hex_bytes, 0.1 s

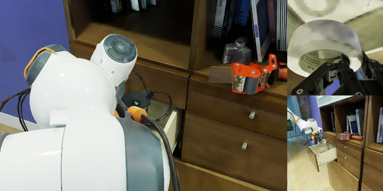R -152 802 784, -31 87 39, -77 1 -63, 23. Camera 1062, 0 70 72, 100 0 0

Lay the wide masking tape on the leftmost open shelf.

7967BD71E84980387AFFE
